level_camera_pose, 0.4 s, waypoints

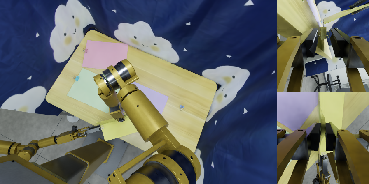R -81 736 53, 4 99 -16, 26 -16 -95, 9. L -240 865 -9, 97 0 26, 8 -95 -31, 23. Camera 893, 1 97 24, 100 -1 0
R480684263504599484526484405009 L440716248597500526508405469023

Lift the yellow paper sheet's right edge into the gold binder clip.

R480684263504599484526484405002 L440716248597500526508405469025
